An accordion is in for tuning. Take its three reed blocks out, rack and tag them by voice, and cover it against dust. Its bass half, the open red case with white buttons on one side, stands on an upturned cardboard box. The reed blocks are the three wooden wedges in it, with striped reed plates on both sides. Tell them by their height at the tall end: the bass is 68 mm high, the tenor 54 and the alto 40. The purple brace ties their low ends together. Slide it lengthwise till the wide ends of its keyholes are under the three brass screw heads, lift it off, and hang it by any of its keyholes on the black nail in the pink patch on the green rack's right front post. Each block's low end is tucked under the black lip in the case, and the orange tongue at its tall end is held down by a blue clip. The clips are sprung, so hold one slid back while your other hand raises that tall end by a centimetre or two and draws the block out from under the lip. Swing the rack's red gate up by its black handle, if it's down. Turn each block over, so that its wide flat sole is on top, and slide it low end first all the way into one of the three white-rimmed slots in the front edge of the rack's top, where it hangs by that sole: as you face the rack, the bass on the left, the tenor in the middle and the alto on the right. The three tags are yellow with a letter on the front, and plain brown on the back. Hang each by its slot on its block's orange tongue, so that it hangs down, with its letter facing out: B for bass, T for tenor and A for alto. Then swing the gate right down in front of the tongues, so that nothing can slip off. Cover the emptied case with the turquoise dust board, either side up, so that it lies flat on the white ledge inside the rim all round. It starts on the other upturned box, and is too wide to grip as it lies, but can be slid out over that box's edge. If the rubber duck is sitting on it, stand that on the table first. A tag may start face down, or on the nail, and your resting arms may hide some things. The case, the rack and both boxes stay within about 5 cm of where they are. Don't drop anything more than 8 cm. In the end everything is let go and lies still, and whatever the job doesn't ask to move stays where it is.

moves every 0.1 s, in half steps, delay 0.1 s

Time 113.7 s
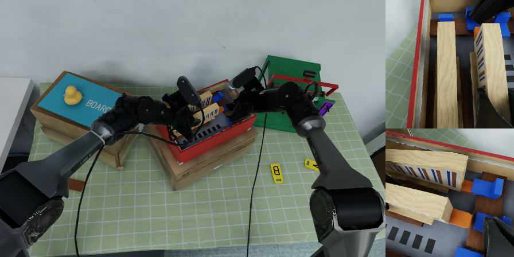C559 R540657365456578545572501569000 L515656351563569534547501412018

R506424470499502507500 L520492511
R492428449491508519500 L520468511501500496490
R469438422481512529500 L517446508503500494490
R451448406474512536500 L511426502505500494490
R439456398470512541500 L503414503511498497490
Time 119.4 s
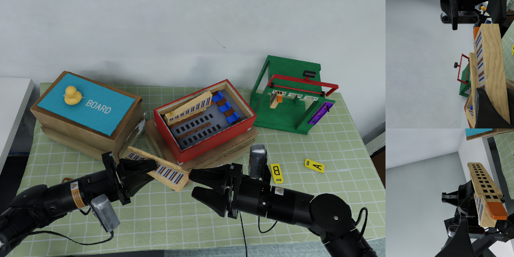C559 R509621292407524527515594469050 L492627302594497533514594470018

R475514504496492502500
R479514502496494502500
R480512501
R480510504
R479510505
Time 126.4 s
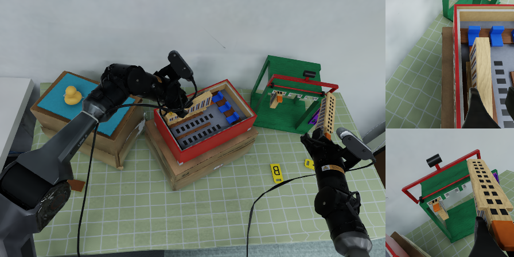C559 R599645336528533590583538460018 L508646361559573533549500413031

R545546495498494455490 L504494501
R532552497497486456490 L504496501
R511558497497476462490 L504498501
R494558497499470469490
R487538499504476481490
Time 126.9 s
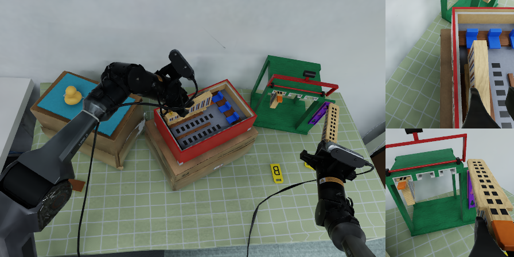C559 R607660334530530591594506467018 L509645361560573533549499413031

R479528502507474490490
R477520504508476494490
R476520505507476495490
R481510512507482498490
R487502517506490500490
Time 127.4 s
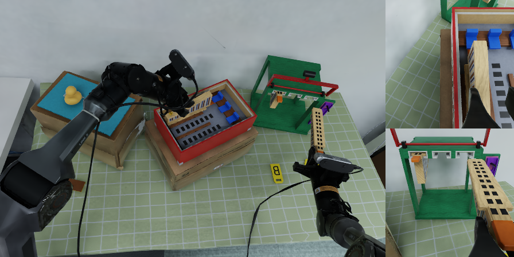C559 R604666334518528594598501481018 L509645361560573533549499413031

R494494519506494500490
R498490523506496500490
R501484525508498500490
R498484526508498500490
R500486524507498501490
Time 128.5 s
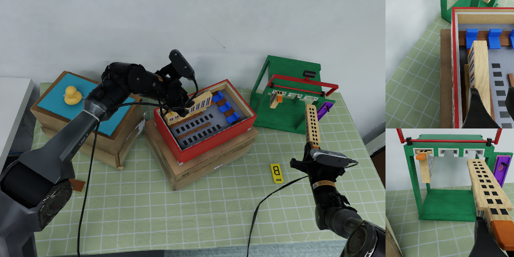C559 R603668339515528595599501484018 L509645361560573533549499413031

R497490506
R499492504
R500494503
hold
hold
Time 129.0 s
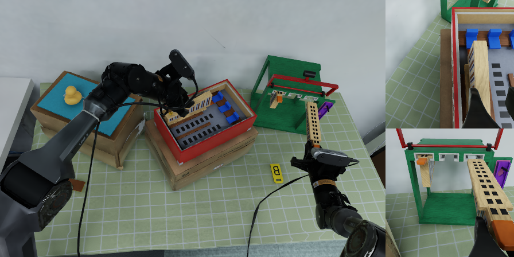C559 R603666340515526596599501485018 L509645361560573533549499413031

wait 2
R500502506
R503502511
R505502513
R505502515
R506502517
R508502515501500501490
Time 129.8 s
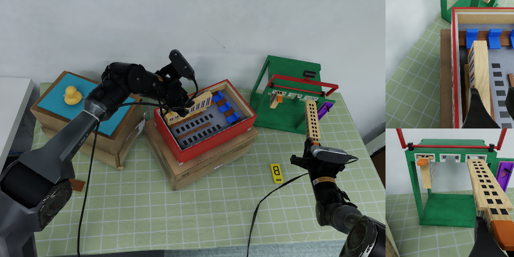C559 R603667342513525596599501486018 L509645361560573533549499413031

R506502508
R504500504
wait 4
R507502498
R511502497499504501490
R510502498
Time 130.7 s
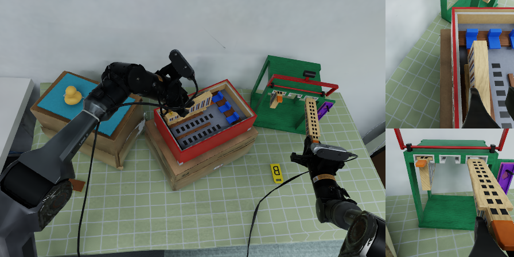C559 R604667344513525596599501486018 L509645361560573533549499413031

R507502498
R507502498
R507502498
R507502498
R507502495
R506504497
R506502497
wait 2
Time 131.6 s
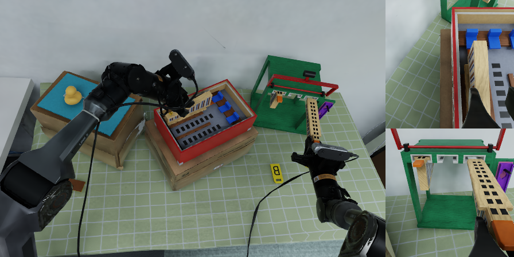C559 R605667344514526596599502485018 L509645361560573533549499413031

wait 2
R497498506
R498498511501498499490
R496498513
R496500516
R496500519501496499490
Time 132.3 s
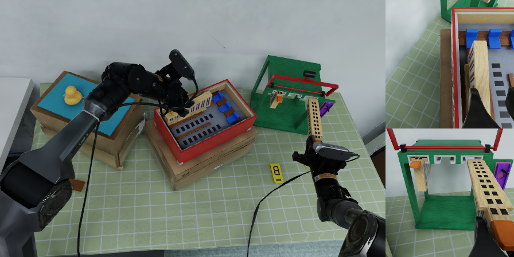C559 R606667344514525596599502485018 L509645361560573533549499413031

R498500514
R498500511
R496502507
R495502506
R496500504
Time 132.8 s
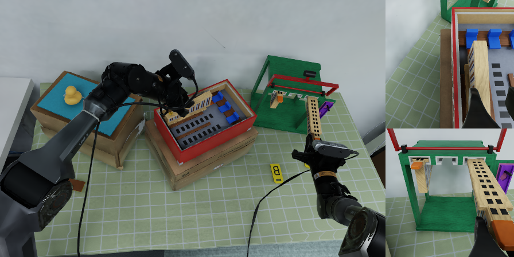C559 R605667346514525596599502485018 L509645361560573533549499413031

R496500504
R496500504
R496500502
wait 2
R503500530
R505500559
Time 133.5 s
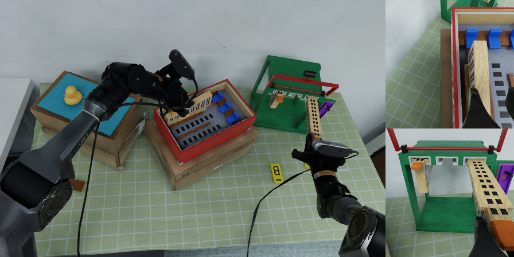C559 R605667347513525596599502486018 L509645361560573533549499413031

R505500551
R506502555
R508502565496502502490
R506502549
R506502555
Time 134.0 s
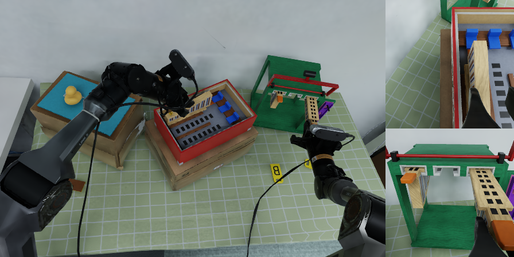C559 R607667361513525596599501486018 L509645361560573533549499413031

R508504565496504502490
R505504551
R505506545
R505506548
R506506546
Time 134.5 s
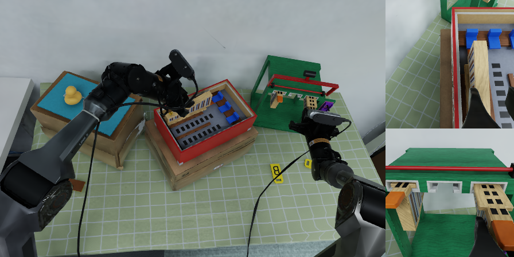C559 R608667372514525596599501485018 L509645361560573533549499413031

R506506538
R504506528
R504508525
R502508515
R502508507
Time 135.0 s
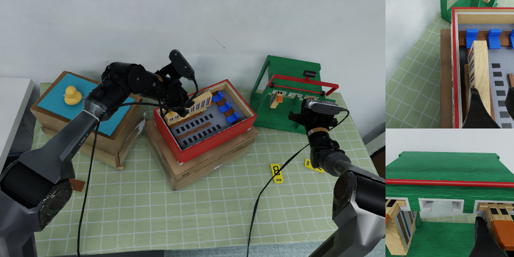C559 R609667379514525596599500485018 L509645361560573533549499413031

R499508501496502502517
R499508501496502502517
R500508500497502503512
R501510499
R500508497
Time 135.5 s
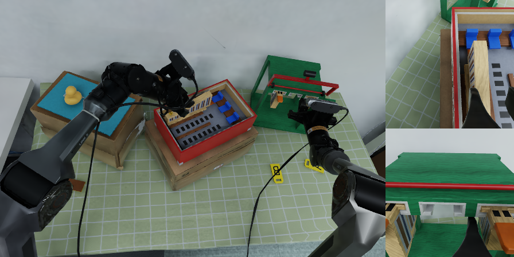C559 R609667379515525596599501485034 L509645361560573533549499413031

R500506497
R500504497
R497504468
R493506439497500500500
R492502427
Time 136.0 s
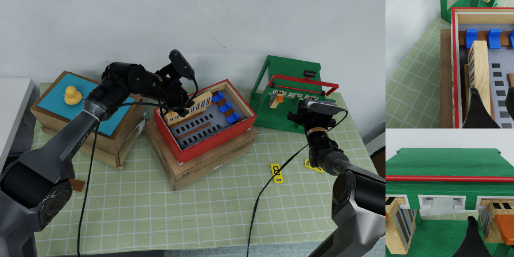C559 R608669376515528595599502484034 L509645361560573533549499413031

R489516430491500497500
R482532437484498496500
R481536453483498498500
R480550457477498498500
R479562458472498498500
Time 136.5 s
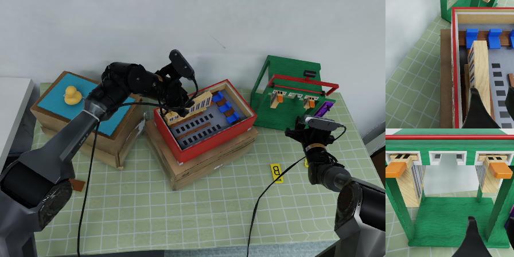C559 R606675364515537592599501483034 L509645361560573533549499413031

R479564461470498497500
R477568457466498498500
R477570451463498499500
R482552461472500498500
R480550457469498496466
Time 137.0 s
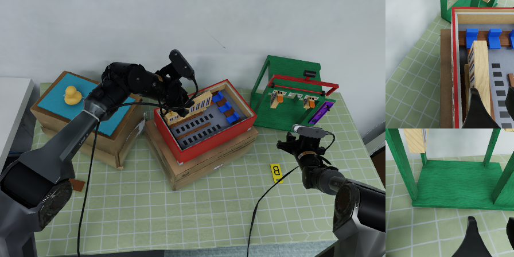C559 R601689356514557581599497485034 L509645361560573533549499413031

R477550451464496494466
R473542450457494493481
R471530452456492492500
R470486483464488491500
R468444514474486492500
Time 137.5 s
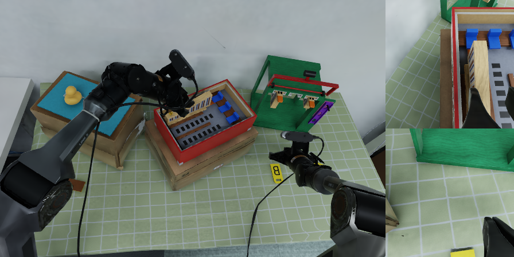C559 R596696348514575565599490490000 L509645361560573533549499413031

R466410540488484495500
R465398549498482496500
R460394552504480498500
R457392553507480501500
R451392550510478501500
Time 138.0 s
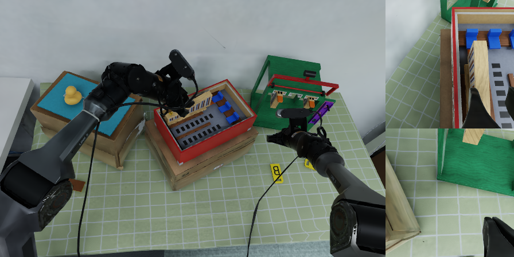C559 R588676359508578562599488503000 L509645361560573533549499413031

R447392546510478501500
R439394542510476501500
R435396541509474503500
R425402537509470503500
R416408532507468504500
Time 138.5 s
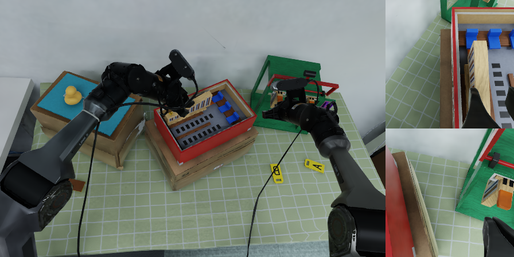C559 R576655369495573568598489519000 L509645361560573533549499413031

R416432523503468503500
R419450517500468503500
R428466513499472501500
R427478508496472502500
R420484504496470502500
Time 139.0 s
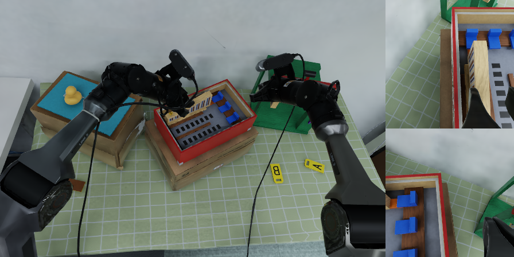C559 R559643373479572566592491538000 L509645361560573533549499413031

R425490504496472502500
R422500499493470502500
R422508496492470500500
R426512494492472500500
R450508495494482500500
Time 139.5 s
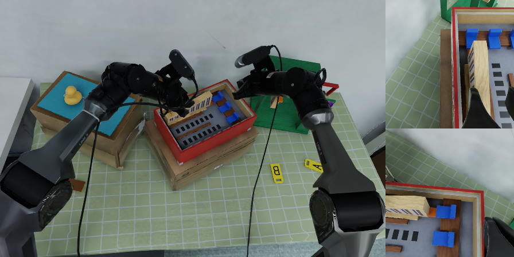C559 R543643374465575557582495557000 L509645361560573533549499413031

R462510494494484500500
R466510496494486500500
R466510496494486500500
R469510496496488502500
R474508495497490500500
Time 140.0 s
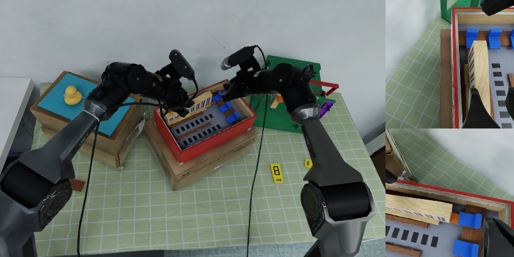C559 R535646373460577550577499564000 L509645361560573533549499413031

R479506497497490500500
R480504498497492500500
R481504496497492500500
R481504496497492500500
R486502498500494500500
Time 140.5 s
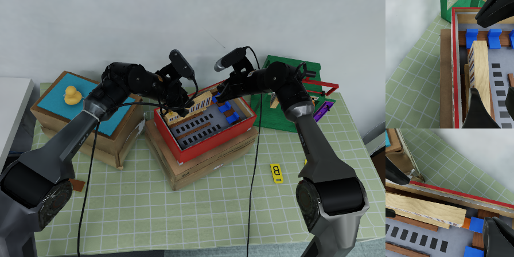C559 R531647372457578546573500568000 L509645361560573533549499413031

R490500499
R494500500
hold
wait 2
R503520503 L504522501499500504500
R507542504 L510544501496502510500
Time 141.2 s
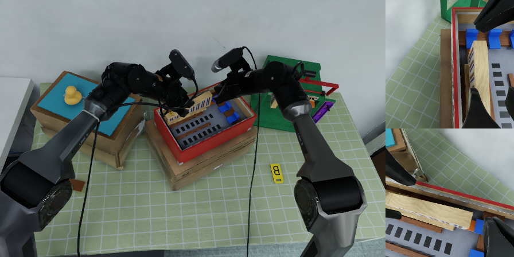C559 R530648372456578545572500569000 L509645361560573532549499413031

R509556503 L510558501495500512500
R507556504 L508558500496500510500
R509538505 L506538500499500507500
R514522508 L503534500
R520510511 L503532500
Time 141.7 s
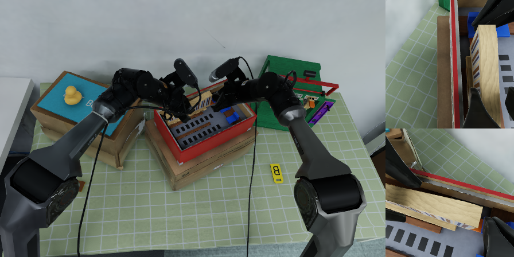C559 R530657372455577545571500571000 L510654361557577530548499412031

R523506510 L503530500
R525506512 L504518498
R525504512 L504510498
R523500510 L506506497
R526498513 L504506496
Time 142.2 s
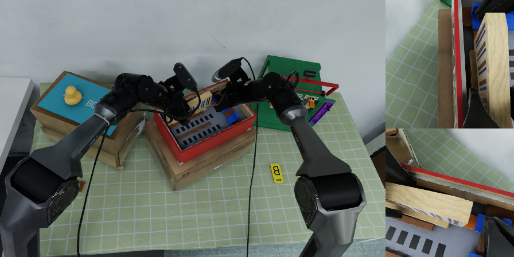C559 R532658373455577544571501571000 L510657361556577530548499412031

R530498514 L504506496
R532498516 L506504497
R529500516 L503502497500500500477
R526498513 L501500499500500500477
R525498512 L501500499500500500489
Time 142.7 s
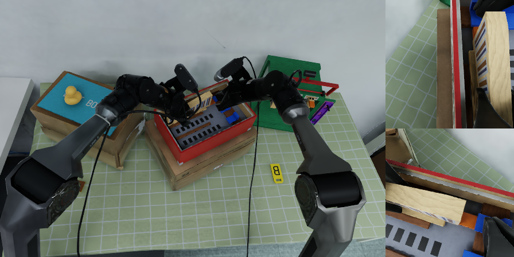C559 R533658373454577543570502571000 L510658361556577531548500413018

R522500512 L501500496500500500491
R522498512 L501500496500500500491
R523498510 L503500497500500500491
R520498511
R514500508
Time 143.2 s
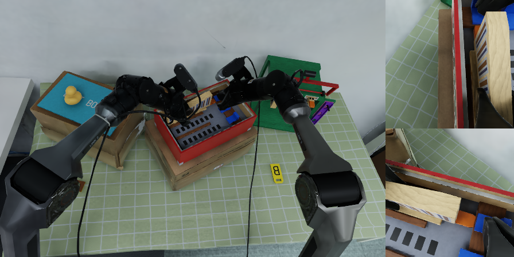C559 R534658374454577544571502571000 L510658361556577531549500413018

R509500505
R507500504
R507500504
R507500504
R507500504
R506500503
R504500504
R504500504 L497496500503500494490
R504498504 L494490500505500488490
R503500503 L493486502508500483490
R503500503 L493484502508500480490
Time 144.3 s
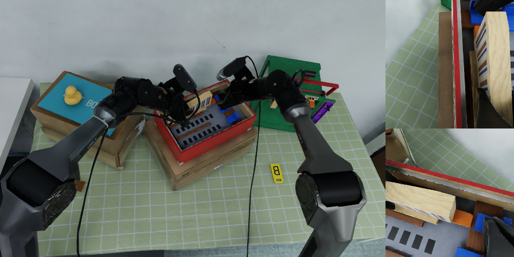C559 R535658374455577544571501570000 L510657361559574533548501412018

R503500503 L493488502505500486490
R504500504 L494494503501498490490
R494492497 L493496505500496494490
R483484489 L495498506
R495458482497502503500 L505498507
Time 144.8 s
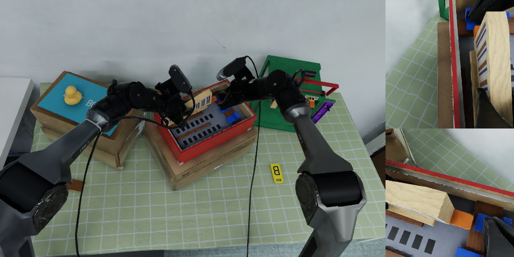C559 R535658374455577544571501570000 L510656360563569535547502412018

R506434473497504506500 L515496511498498496490
R506426470497502506500 L517494511
R494428448491510516500 L517470511
R469436419481512526500 L514446508500498494490
R450448401474514534500 L510426501504500496490
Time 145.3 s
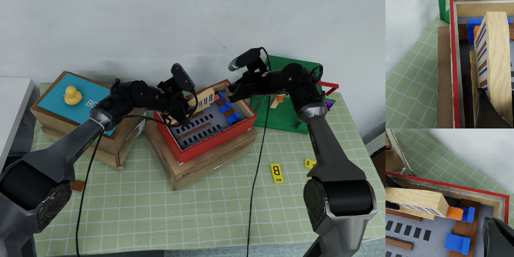C559 R540644371456575549578504563000 L513653361564569534547500412018

R439456395473512538500 L504416498511498497490
R443474414477506531500 L496434502510496498490
R441476413474506531540 L495442490521496503490
R438476405472508534540 L496446477534496507490
R443482417474504528538 L497456483531496504490
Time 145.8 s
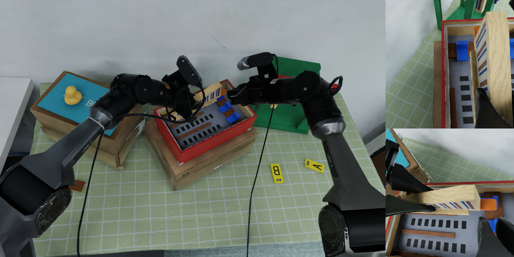C559 R537636358449571548583527549031 L516644357563567538546507412018

R440480412474504531519 L492458485537496504490
R437480403473504532506 L485460484541496506490
R442486416476500526500 L486464492535496503490
R439484413476502529500 L484460491540498501490
R438484405472504534500 L481460485544500503490
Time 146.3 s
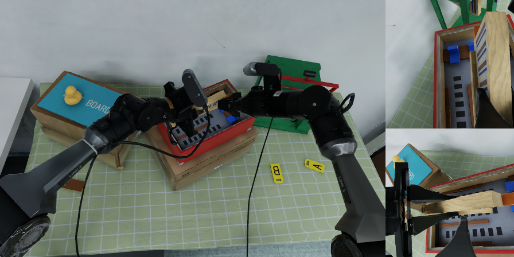C559 R532632347442567546581545537050 L516641350560561551543528414018

R445490419476500526500 L483464492537500501490
R444486416476502529500 L481460488540502501490
R441484405473504532500 L477458484544504500490
R447490419476500526500 L483462489535504497490
R447488416476502529500 L483460487539508496490
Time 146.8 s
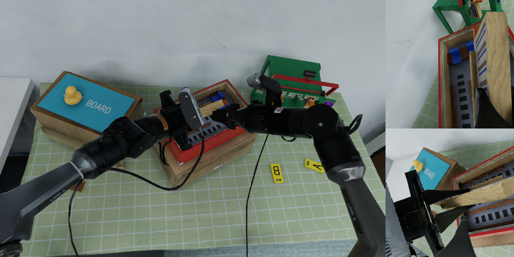C559 R527629334434561543574564522050 L512639344560551561537550422018

R447488407473502532500 L478460480542512496490
R444486393467504538500 L472460469549516497490
R445482389465506541500 L469458466554518498490
R448484389465506541500 L470458459552522497490
R452484390465506541500 L471460452551526495490
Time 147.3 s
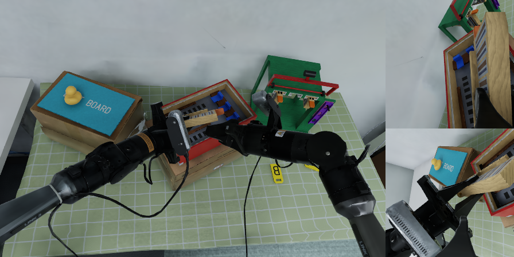C559 R522626321427554542561579506050 L508637337567537565530567432018

R456486391465504541500 L470462445546528491490
R459484391463504542500 L468464440545530490490
R463484392465502544500 L465462435542532487490
R468484394466500542500 L463462428541534489490
R474488419474496531500 L474466449528524490490
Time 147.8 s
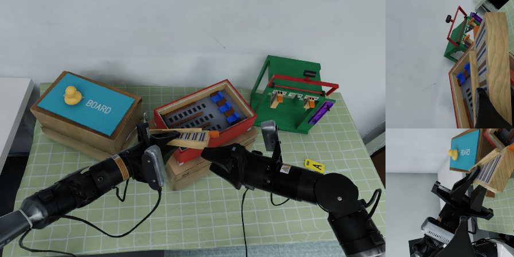C559 R518622303418539541535592483050 L501634321582515555518585450018

R477488424476496529500 L475468447525522491490
R480490427477496528500 L471472449525522491490
R480492424477494528500 L468472449522522491490
R482496440482492519500 L471474452521520492490
R483500457486490512500 L476474458517516494490
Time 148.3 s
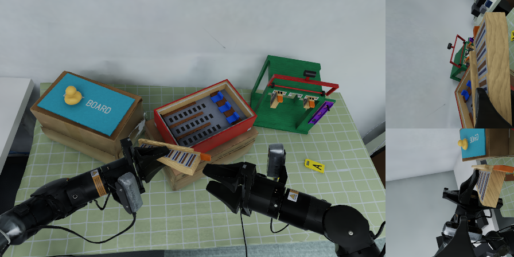C559 R517619293414529542518594472050 L496631310590505543514591461018

R485502467490488507500 L480478468514512494490
R483504468493488505500 L482480475511510494490
R483506468493486505500 L485482481508508494490
R483506468493486505500 L487484485507506495490
R486504474494488503500 L485484486507506495490
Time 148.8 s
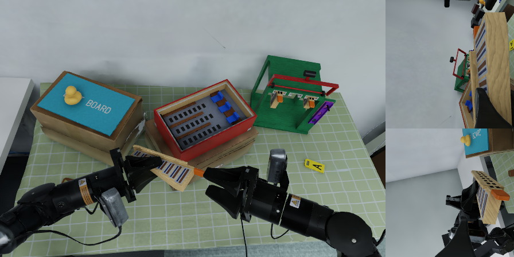C559 R516619292413527540516594470050 L494629304593500536513593466018

R489502479497492500500 L487486488507504495490
R495502487 L487486488507506495490
R498502496 L488486492506504497490
L491488497
L494488500
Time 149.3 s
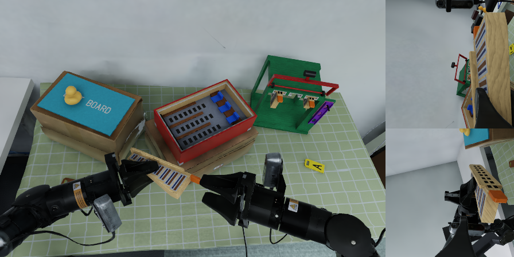C559 R515618289411527536516594470050 L492628301595498533512594469018

L494490503
L494490503
L494490503
L496490502
L499492501
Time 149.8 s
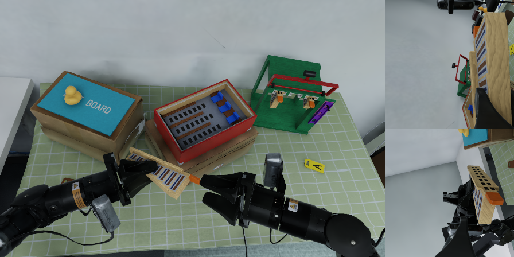C559 R515619289411528537517594470050 L492628302594498533513594469018

L499496501
L499496501
L499496501
hold
hold
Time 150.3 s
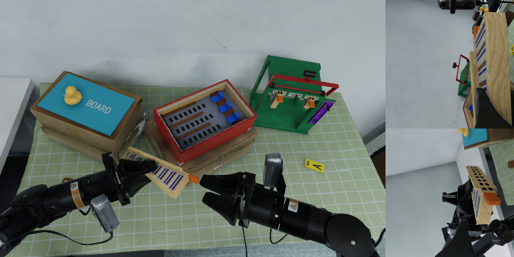C559 R515619289411528537517594470050 L492627302594497533513594469018

R480510506497490506500
R465520511495482509500
R461520510493480510500
R462516509495484509500
R465510506496488507500
R469508504497490506500
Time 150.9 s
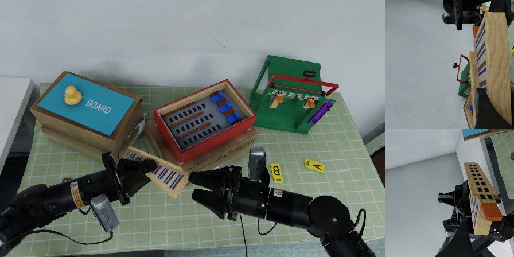C559 R508623291407525527516593468050 L492627302594497533514594469018

R476506505497492506500
R480504506
R482502508
R482502508
R482502508
